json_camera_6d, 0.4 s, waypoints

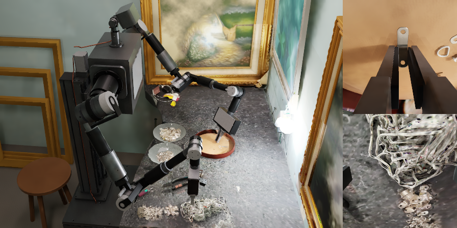R 94 349 1621, -1 83 56, -10 56 -82, 82. L 252 139 2037, -37 87 34, 49 49 -72, 7. Camera 1287, 0 -83 -56
{"right": {"position": [0.094, 0.349, 1.621], "rotation": [0.995, 0.062, -0.082, -0.103, 0.559, -0.823], "gripper": 0.082}, "left": {"position": [0.252, 0.139, 2.037], "rotation": [0.792, 0.102, 0.602, 0.488, 0.487, -0.725], "gripper": 0.007}}

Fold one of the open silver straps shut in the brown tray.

{"right": {"position": [0.093, 0.349, 1.621], "rotation": [0.995, 0.063, -0.082, -0.103, 0.559, -0.823], "gripper": 0.082}, "left": {"position": [0.253, 0.139, 2.039], "rotation": [0.791, 0.100, 0.603, 0.489, 0.488, -0.723], "gripper": 0.018}}
